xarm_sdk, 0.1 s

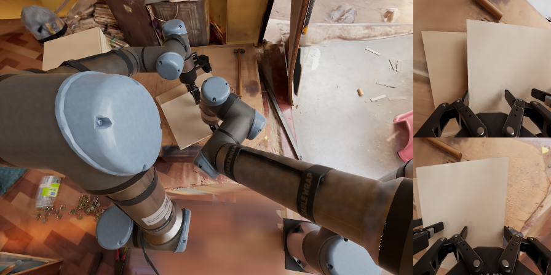R 411 92 337, 17 12 -98, -81 -55 -21, 88. L 544 180 334, -14 -10 -98, -81 -55 17, 88. Camera 77 11 1005, 37 12 -92, 12 -99 -8
right.set_servo_cartesian([411.0, 91.5, 336.8, -168.0, 0.3, -55.7])
right.set_gripper_position(850)
left.set_servo_cartesian([543.8, 179.8, 334.4, 169.9, 0.0, -55.8])
left.set_gripper_position(850)

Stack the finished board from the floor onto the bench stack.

right.set_servo_cartesian([473.9, 113.6, 328.3, -167.3, 0.5, -53.3])
left.set_servo_cartesian([595.7, 203.9, 320.1, 168.9, 0.0, -53.3])
